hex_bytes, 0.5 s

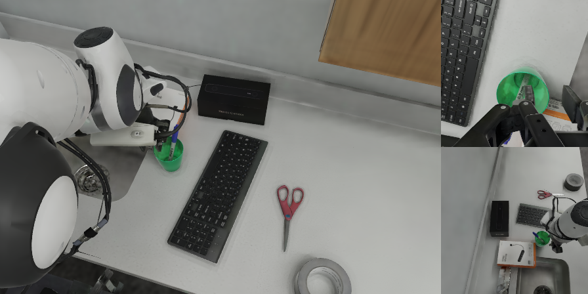R -171 781 502, 13 99 -1, -99 13 9, 33. Camera 911, 0 84 54, 100 0 0

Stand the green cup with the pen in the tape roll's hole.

79286F8618087FC7E5986
